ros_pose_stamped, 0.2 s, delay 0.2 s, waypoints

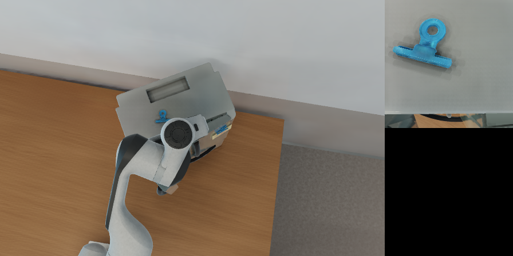R 537 -231 626, 19 11 -98, 53 -85 1, 44. Camera 317 -326 1740, 22 4 -97, 20 -98 0
pose: {position: {x: 0.5374, y: -0.2309, z: 0.6257}, orientation: {x: -0.955, y: -0.275, z: -0.106, w: 0.026}}
gripper: {position: 0.0438}

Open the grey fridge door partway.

pose: {position: {x: 0.4923, y: -0.2603, z: 0.6057}, orientation: {x: -0.884, y: -0.448, z: -0.121, w: 0.063}}
